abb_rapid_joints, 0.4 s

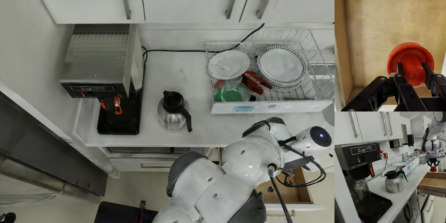R joints -15 37 -32 -104 27 136 19, 474 -456 59, 3 -1 -100, 99 16 3, 32. Camera 168 -31 1023, 45 8 -89, 15 -99 -1
MoveAbsJ [-14.8,37.4,-32.4,-103.5,26.9,136.4,18.6], vmax, fine, tool0;
g_MoveTo 32.4;

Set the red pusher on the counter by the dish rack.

MoveAbsJ [-6.7,37.3,-32.7,-98.9,23.1,130.3,31.4], vmax, fine, tool0;
g_MoveTo 0.0;
